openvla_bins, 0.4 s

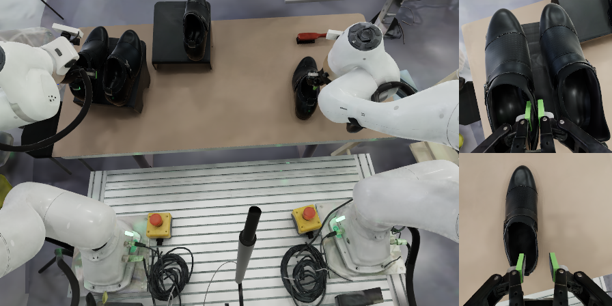R 298 -210 987, 4 10 99, 99 16 -6, 36. L -436 -248 977, 17 -16 97, 98 15 -14, 6. Camera 933, -1 -43 -90

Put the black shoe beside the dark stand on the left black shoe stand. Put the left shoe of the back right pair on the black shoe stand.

128 128 129 128 128 128 115 128 129 130 128 128 128 0
